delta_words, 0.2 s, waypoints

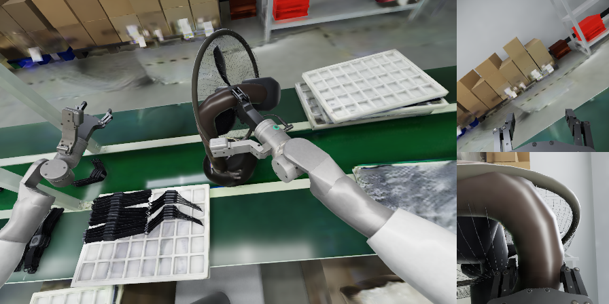R -34 375 420, -50 1 86, -1 -100 1, 54. L -519 425 492, 8 -1 100, 86 51 -6, 71. Camera 761, -11 84 54, 99 13 0

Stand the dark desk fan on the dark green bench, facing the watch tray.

R right 20 up 10 near 30 tipaway 1 ccw 4 tipleft 1 close 41 L down 1 tipleft 1 open 1
